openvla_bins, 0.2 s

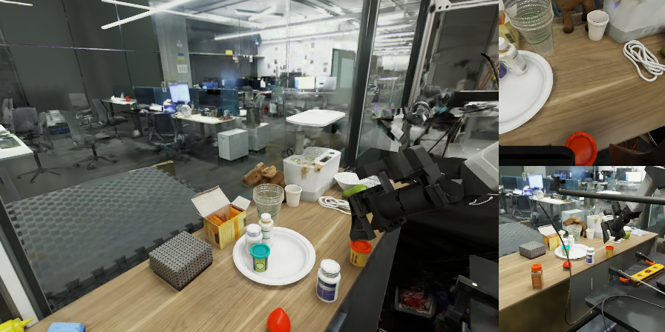R 283 164 596, -36 38 85, 87 -20 46, 74. Camera 472, -2 -93 -36

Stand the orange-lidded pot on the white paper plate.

127 135 132 127 126 127 253
